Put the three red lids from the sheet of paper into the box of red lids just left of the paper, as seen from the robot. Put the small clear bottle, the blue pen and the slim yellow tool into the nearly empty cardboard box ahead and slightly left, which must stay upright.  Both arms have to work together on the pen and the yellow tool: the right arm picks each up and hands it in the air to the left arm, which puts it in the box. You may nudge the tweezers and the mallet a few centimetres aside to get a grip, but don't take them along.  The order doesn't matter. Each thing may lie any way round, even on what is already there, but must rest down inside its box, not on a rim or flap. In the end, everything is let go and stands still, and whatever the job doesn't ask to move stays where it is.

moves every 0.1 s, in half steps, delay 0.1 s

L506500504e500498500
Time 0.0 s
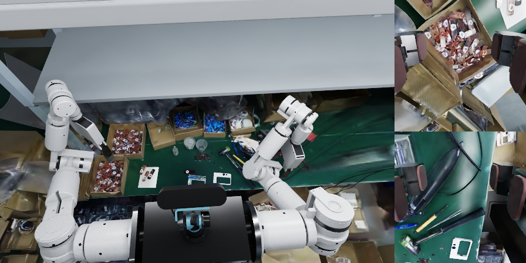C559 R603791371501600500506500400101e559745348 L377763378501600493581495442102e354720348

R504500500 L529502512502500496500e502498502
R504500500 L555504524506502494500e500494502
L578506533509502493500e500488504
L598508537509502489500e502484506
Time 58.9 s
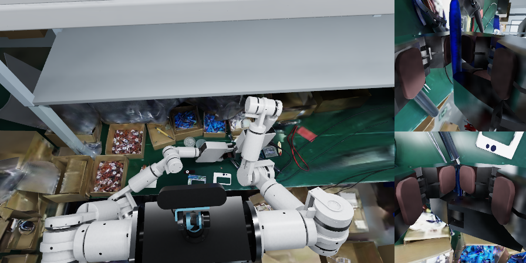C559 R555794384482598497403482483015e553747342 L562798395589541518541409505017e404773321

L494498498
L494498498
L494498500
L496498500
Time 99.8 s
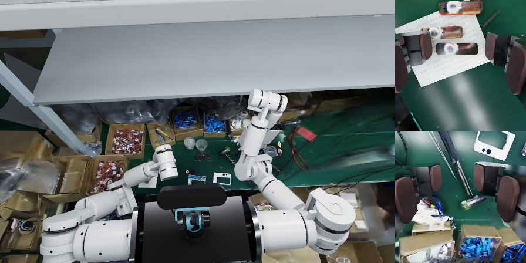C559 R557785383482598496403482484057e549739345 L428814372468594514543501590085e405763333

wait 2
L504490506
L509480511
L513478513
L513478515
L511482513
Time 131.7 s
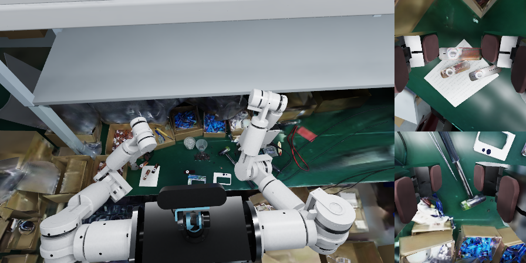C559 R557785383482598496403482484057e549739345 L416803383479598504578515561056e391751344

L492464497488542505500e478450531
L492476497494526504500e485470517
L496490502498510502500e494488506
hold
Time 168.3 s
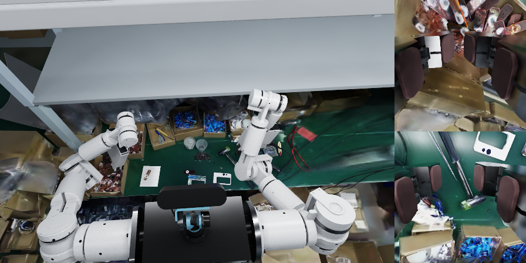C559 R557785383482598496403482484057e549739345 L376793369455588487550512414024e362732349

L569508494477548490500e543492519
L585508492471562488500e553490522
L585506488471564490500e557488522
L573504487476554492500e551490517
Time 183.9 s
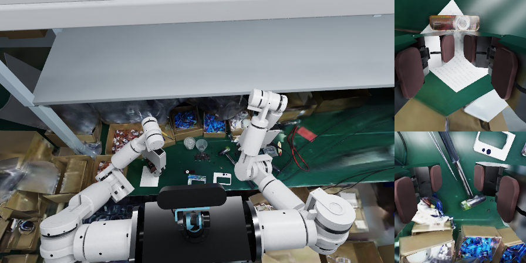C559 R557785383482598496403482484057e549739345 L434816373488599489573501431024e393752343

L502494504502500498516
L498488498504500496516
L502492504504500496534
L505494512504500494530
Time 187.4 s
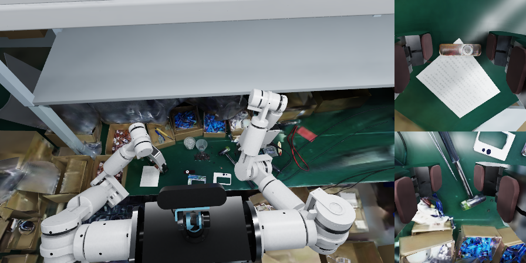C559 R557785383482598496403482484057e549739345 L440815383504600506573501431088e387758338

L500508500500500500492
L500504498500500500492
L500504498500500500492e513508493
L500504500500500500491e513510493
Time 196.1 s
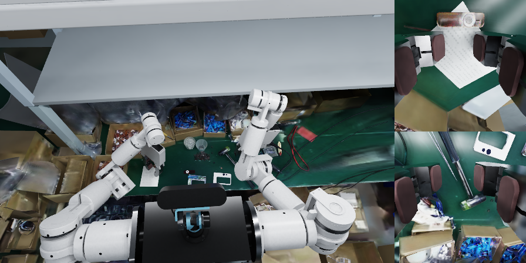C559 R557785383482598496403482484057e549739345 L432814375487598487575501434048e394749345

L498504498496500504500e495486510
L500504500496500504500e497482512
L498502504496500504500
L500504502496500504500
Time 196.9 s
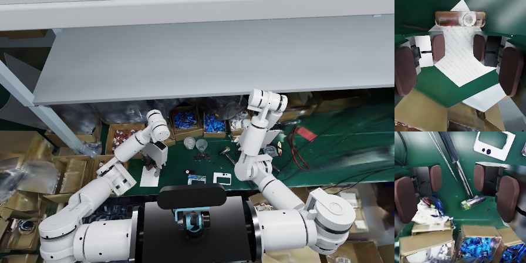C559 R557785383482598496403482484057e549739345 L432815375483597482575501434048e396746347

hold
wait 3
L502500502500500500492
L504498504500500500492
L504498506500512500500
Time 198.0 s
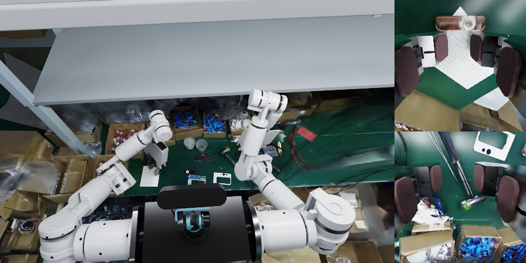C559 R557785383482598496403482484057e549739345 L433815377481597484566501425040e396744349

L500500506500518500500
L500500506500518500500
L502500506500516500500
L502500506500514500500
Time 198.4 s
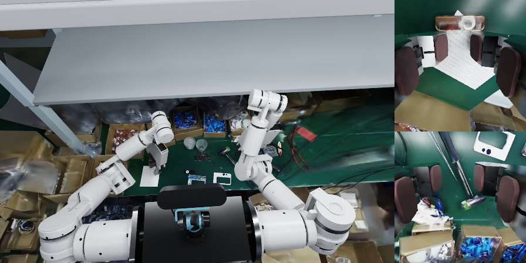C559 R557785383482598496403482484057e549739345 L434815378480597487555500417040e396743349

L502500504500514500500
L502500504500514502500e510506497
L502500506500514500500e512508495
L504500502500514498500
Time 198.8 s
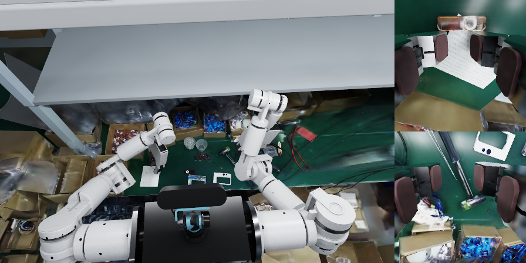C559 R557785383482598496403482484057e549739345 L434815379478597489545500411040e397742350

L502500502500508500500
L502500504500508502500
L502500504500514500500
L502500504500514500500e506510494
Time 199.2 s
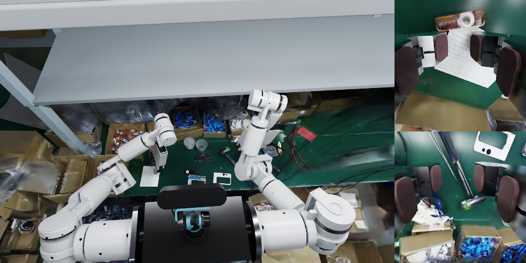C559 R557785383482598496403482484057e549739345 L434815379477597491537500407040e398742350

L502500504500514500500e511512493
L506502500500514500500
L504502502500508500500
hold
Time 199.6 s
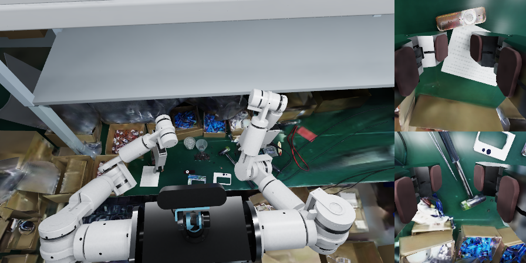C559 R557785383482598496403482484057e549739345 L434815381476597493528500404040e399743349

hold
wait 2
L504500502498500500500
L508502503496500498500
L506502500
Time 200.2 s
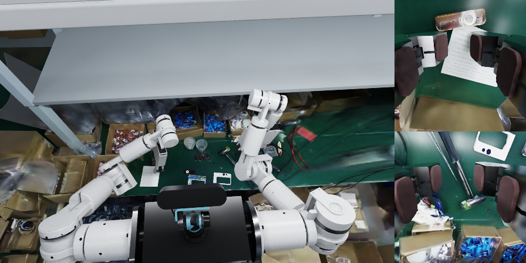C559 R557785383482598496403482484057e549739345 L435815381476597492527499404040e399743349

L506502502
L508502503
L506502502e516504497
L506502502e516506495
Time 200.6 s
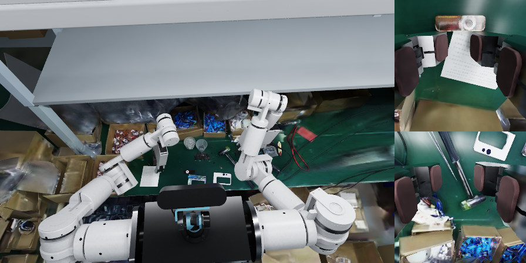C559 R557785383482598496403482484057e549739345 L436816381477597492527499404040e400743349

L508500501
L508502501
L506502502
L506500502502500500500
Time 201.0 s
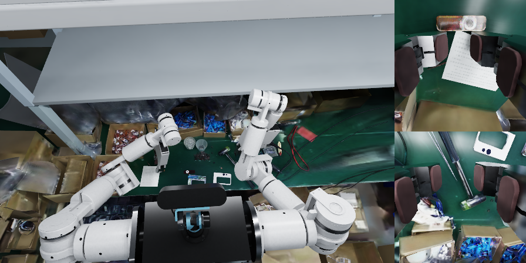C559 R557785383482598496403482484057e549739345 L438816382477597492527498404040e402743349

L506500500
L504500500
L504500502
L506500502502500502500
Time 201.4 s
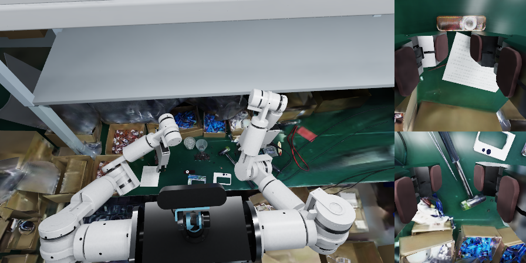C559 R557785383482598496403482484057e549739345 L439816382477597493527499404040e403743349

Le510506495
L504502500
L504502498
L504500500
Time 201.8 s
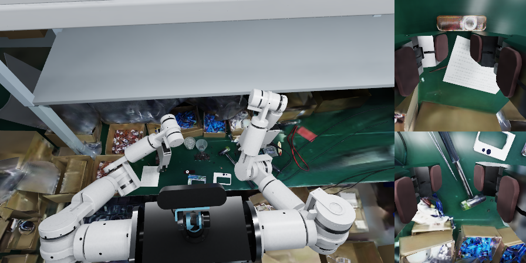C559 R557785383482598496403482484057e549739345 L440816382476597494527501404040e405743349

L506500502
L506500502
hold
hold
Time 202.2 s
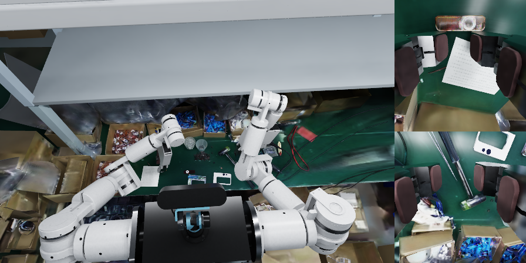C559 R557785383482598496403482484057e549739345 L440816382476597493527500404040e405743349

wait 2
L498488500
L496476498
L498476500
L500488502
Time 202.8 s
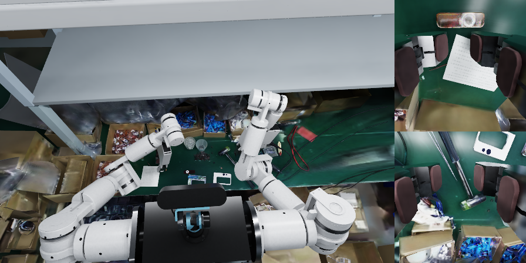C559 R557785383482598496403482484057e549739345 L440814382476597493527500404040e406742349

hold
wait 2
Le498500500
L500500502502492500500e500498502
L500500504504482502500e500496502
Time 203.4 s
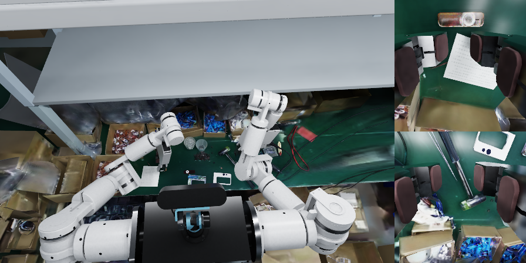C559 R557785383482598496403482484057e549739345 L440812382476597494528501404040e406742349

L500500506506476502500e502492504
L497500508508472505500e500492504
L497500510508466505500e502488506
L497498512510460505500e502488506
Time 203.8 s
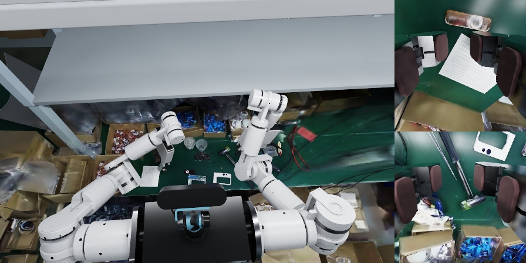C559 R557785383482598496403482484057e549739345 L440812384475597493547506412040e406740350

L497498514512456507500e504486506
L497500516514452507500e503484508
L497500516514450507500e501486508
L495498516514450507500e501484508
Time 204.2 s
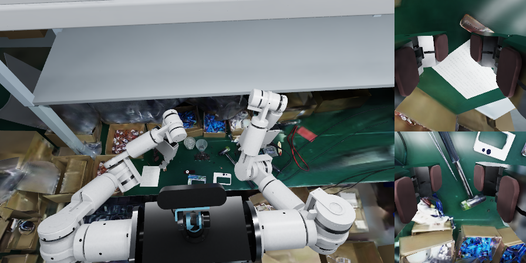C559 R557785383482598496403482484057e549739345 L439812387473596493575517436040e407737352

L495498516516450507500e501484508
L495498516516450507500e502486506
L495498516516450505500e502484506
L495498516514452505500e500484506
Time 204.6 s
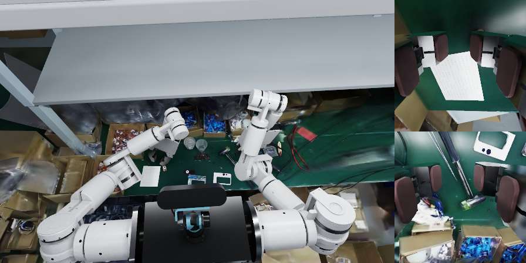C559 R557785383482598496403482484057e549739345 L438812390471595493592526473040e407734353

L495498516514456505500e504484506
L493496514514458505500e502486504
L493498512512462505500e504488504
L495498510510468505500e504488504
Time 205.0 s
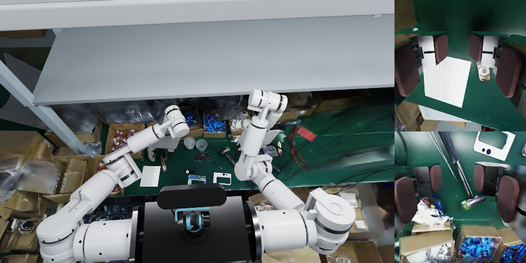C559 R557785383482598496403482484057e549739345 L437812393470595493595531509040e407731354

L497498508508476503500e504490504
L497498508506482502500e502494502
L498500504504490502500e502496502
Le500498500
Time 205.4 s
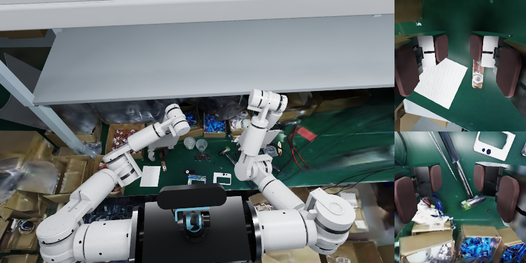C559 R557785383482598496403482484057e549739345 L436811395468595493591532526040e408729355

hold
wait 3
L502512498
L502522494500498500500
L500516494
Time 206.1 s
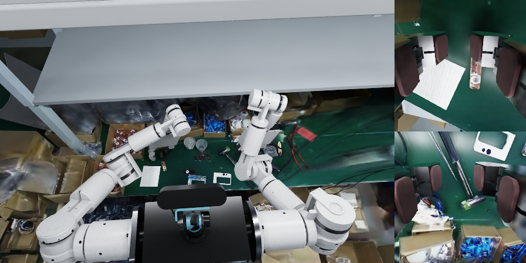C559 R557785383482598496403482484057e549739345 L437812395469595494591532527040e408730355

L503510492
L505504484e509528487
L507502478500502498500e509534483
L514504475
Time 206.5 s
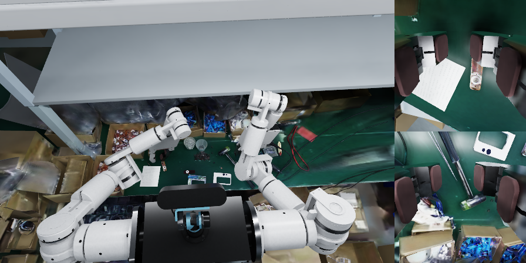C559 R557785383482598496403482484057e549739345 L437814393468595494591532528040e409733353

L510502477
L505500484
L505500486500502498500
L505502484
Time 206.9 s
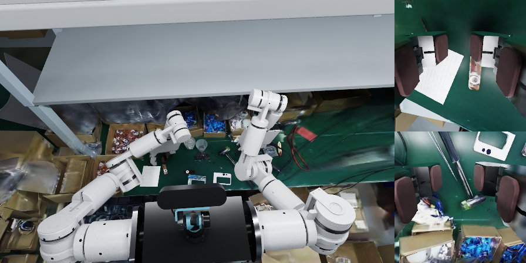C559 R557785383482598496403482484057e549739345 L439814388470595494591531527040e409737351

L507502486
L505500486
L505500488500502500500e509518489
L505502488e509518489
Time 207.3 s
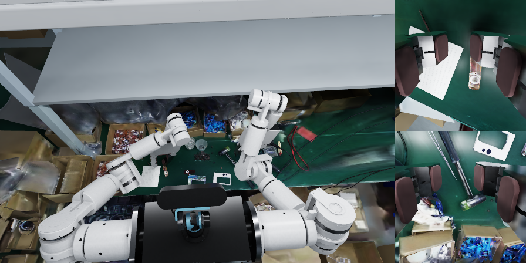C559 R557785383482598496403482484057e549739345 L440815386470595494592531526040e409739350

L505502488
L503500492
L503500492
L503500492500502498500
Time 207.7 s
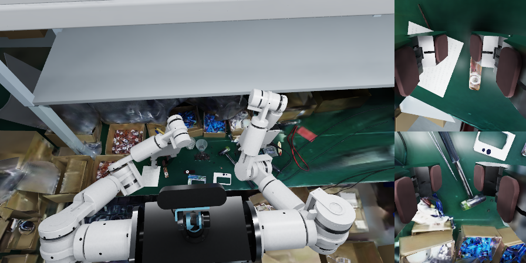C559 R557785383482598496403482484057e549739345 L441815384470595494592530526040e410741349

L502500494
L502502494
L502502494
L502500494
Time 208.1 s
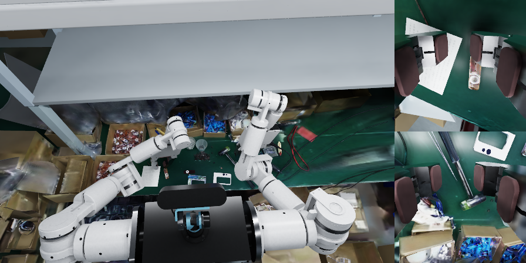C559 R557785383482598496403482484057e549739345 L442815382471596495592529525040e410742348

L502500496
L502500496
L500500496
L500500494
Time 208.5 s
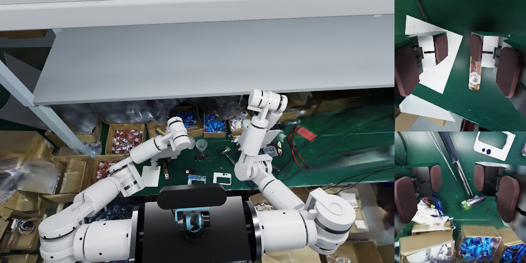C559 R557785383482598496403482484057e549739345 L442815381471595495592530525040e410743348

L502500494
L502502496
L502500496
L502500496500502500500
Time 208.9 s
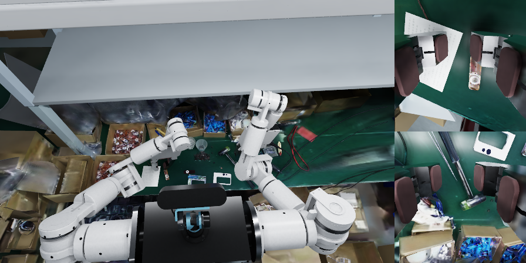C559 R557785383482598496403482484057e549739345 L442815380471595495592530525040e410743348

L502500496
L500500496
hold
hold
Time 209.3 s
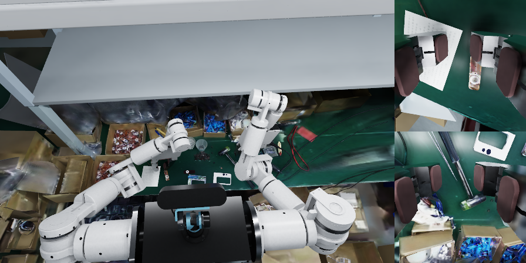C559 R557785383482598496403482484057e549739345 L442815380471596495592530524040e410744347

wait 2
L503500488
L508500476500502498500
L510502475
L508502474500504500500
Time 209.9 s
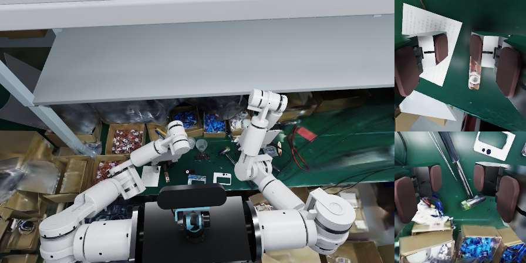C559 R557785383482598496403482484057e549739345 L443815377471596495593529524040e411746346

L507500480
L507500482
L507502480500502498500
L507502482
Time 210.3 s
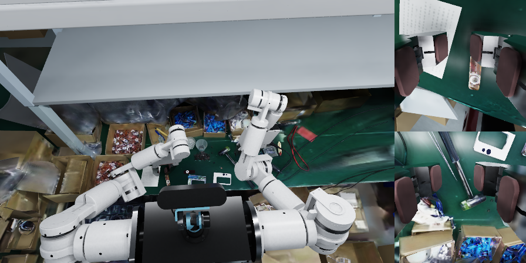C559 R557785383482598496403482484057e549739345 L445815372471596496593529522040e412748344

L505500484
L505500484
L505500484502502498500
L503500488
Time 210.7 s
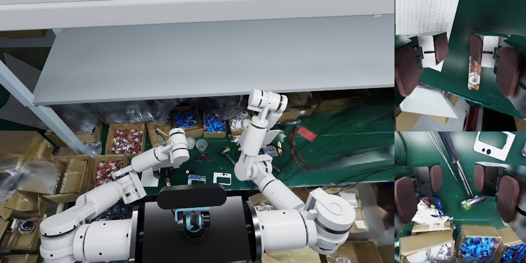C559 R557785383482598496403482484057e549739345 L446815368472596496594528521040e412750343

L503502490
L503502490
L503500490500502500500
L503500492
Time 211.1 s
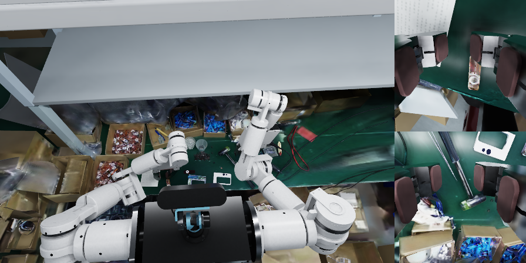C559 R557785383482598496403482484057e549739345 L446815366473596497594527520040e412752342

L503500492
L503500492
L502500494
L502500494
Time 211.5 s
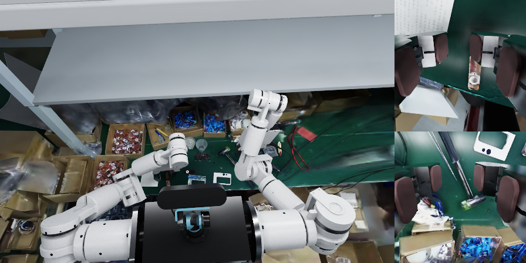C559 R557785383482598496403482484057e549739345 L447815365472596497594527520040e413752341

L500500494
L502500494500502500500
L502500496
L500500496
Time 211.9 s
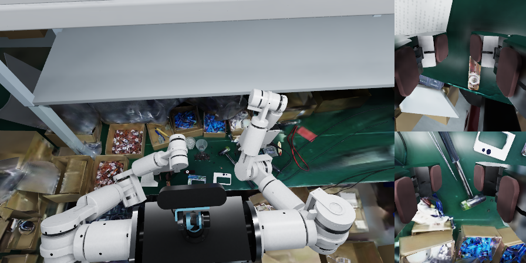C559 R557785383482598496403482484057e549739345 L447815363472596498594528519040e413753340

L500500494
L502500494e494496506
L502500496e494496506
L500500498
